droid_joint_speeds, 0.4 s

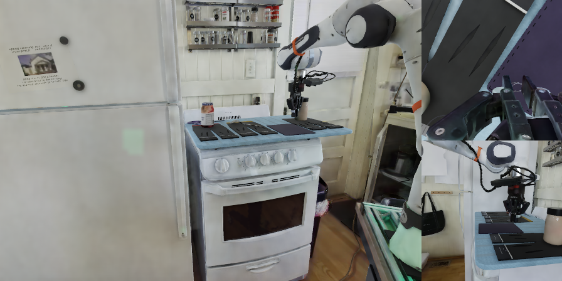R joints -33 21 -28 -91 9 109 -38, 548 360 107, 0 -1 -100, -90 43 0, 18. Camera -641 331 311, 88 37 -28, 38 -92 -4

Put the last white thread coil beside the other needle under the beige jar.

[0.08, -0.46, -0.21, -0.61, -0.22, 0.18, 0.87, 1.00]
